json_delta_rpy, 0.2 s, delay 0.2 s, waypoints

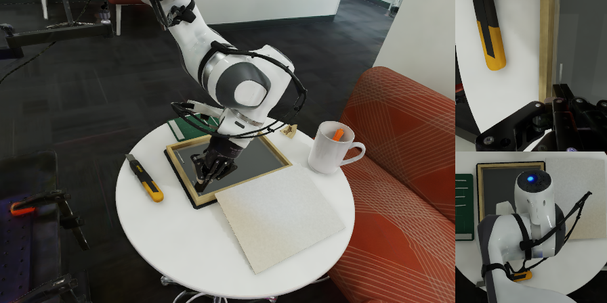R 501 25 25, -48 -2 -88, 88 5 -48, 4. Camera 326 -390 551, 37 64 -67, 90 -43 9

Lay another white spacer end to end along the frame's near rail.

{"arm": {"position": {"x": 13.3, "y": 4.8, "z": 20.0}, "rotation": {"roll": -0.1, "pitch": -0.8, "yaw": -0.3}, "grip": 0.02}}
